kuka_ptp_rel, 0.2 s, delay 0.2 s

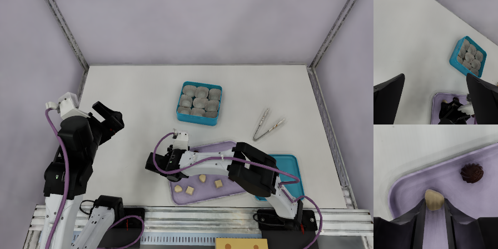R joints 72 125 86 -42 44 74, 220 76 24, 70 -9 -71, -11 -99 1, 25. L joints -7 37 58 -43 -12 -34, 231 290 311, 92 10 -37, 27 -85 46, 86. Camera -160 18 965, 50 3 -86, 2 -100 -3

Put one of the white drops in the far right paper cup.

R: PTP_REL {A1 -1.70, A2 -2.55, A3 1.87, A4 -3.18, A5 -0.34, A6 -1.68}
R: GRIP(14.5)
